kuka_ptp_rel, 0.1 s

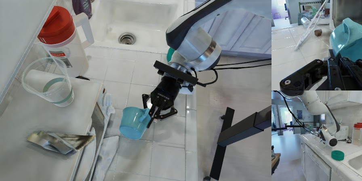R joints 9 54 8 -94 99 111 33, 622 409 288, 7 99 -12, 100 -8 -6, 5. Camera 589 570 824, 20 -42 -89, -90 -43 0

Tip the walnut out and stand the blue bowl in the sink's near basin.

PTP_REL {A1 -0.11, A2 0.12, A3 0.08, A4 0.08, A5 -0.09, A6 -0.13, A7 0.10}
GRIP(0.3)
